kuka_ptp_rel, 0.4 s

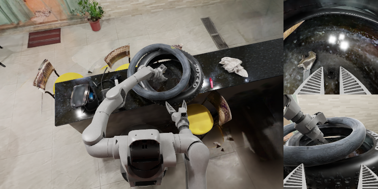R joints -144 4 8 -166 4 -25 8, 349 -251 147, 92 2 -39, 2 -100 0, 119. L joints 3 -5 73 -48 -58 50 -3, 646 -225 25, 37 -47 -80, -78 -62 0, 34. Camera -130 14 1231, 46 -2 -89, -6 -100 -1

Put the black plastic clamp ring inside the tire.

L: PTP_REL {A1 7.15, A2 17.34, A3 -13.58, A4 -28.85, A5 -11.76, A6 8.89, A7 17.06}
L: GRIP(34.7)
